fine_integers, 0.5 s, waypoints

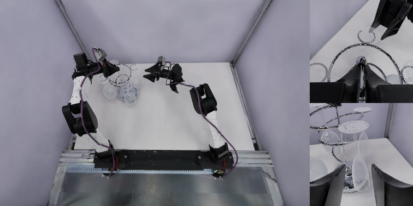R 484 101 196, 16 97 19, 99 -15 -2, 46. L 453 263 278, 50 -85 -17, -86 -51 2, 5. Camera -168 16 962, 49 3 -87, 1 -100 -3
48414,10148,19558,-11768,-9827,-14042,4588,45286,26302,27840,17487,-9751,14614,536

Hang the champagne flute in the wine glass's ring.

48521,10030,19740,-11734,-9841,-14129,4498,46318,27123,28364,17707,-10166,15347,4929
